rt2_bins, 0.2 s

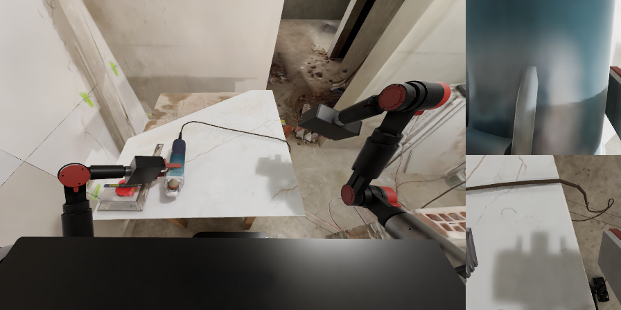R 521 -280 202, 49 13 -86, -23 -94 -27, 60. L 429 236 69, 39 -69 -61, 9 -63 77, 64. Base. Head 0 56. Camera 110 -2 643, 57 0 -82, 1 -100 1

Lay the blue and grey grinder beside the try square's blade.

0 128 128 128 128 128 128 37 128 128 127 127 128 128 169 128 128 128 128 128
